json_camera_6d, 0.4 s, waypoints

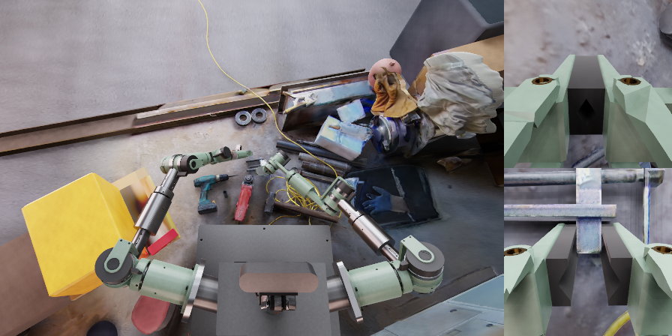R 63 19 1566, -5 5 100, 99 -13 6, 15. L -14 -82 1585, 52 -12 85, 84 -10 -53, 0. Camera 1491, 1 -36 -93
{"right": {"position": [0.063, 0.019, 1.566], "rotation": [-0.137, -0.990, 0.042, 0.989, -0.134, 0.057], "gripper": 0.015}, "left": {"position": [-0.014, -0.082, 1.585], "rotation": [-0.149, -0.988, -0.045, 0.842, -0.102, -0.530], "gripper": 0.000}}

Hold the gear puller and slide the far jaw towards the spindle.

{"right": {"position": [0.063, 0.019, 1.566], "rotation": [-0.137, -0.990, 0.042, 0.989, -0.134, 0.057], "gripper": 0.000}, "left": {"position": [-0.015, -0.075, 1.592], "rotation": [-0.140, -0.989, -0.037, 0.842, -0.100, -0.530], "gripper": 0.000}}
